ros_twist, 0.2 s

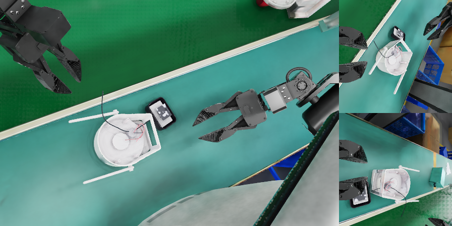R 166 -207 136, -3 77 -64, 100 4 -1, 29. L 367 44 176, -57 -37 -74, -54 84 0, 25. Camera 203 130 849, 4 -37 -93, -39 -86 32

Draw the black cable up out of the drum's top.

finished: true
